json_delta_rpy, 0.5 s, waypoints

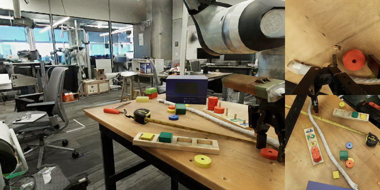R 528 -198 12, -2 0 -100, 51 86 -1, 52. Camera 63 -305 233, 62 75 -21, 77 -64 -2

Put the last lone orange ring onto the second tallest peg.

{"arm": {"position": {"x": 3.5, "y": 1.2, "z": -1.0}, "rotation": {"roll": 0.2, "pitch": -0.9, "yaw": 1.0}, "grip": 0.15}}
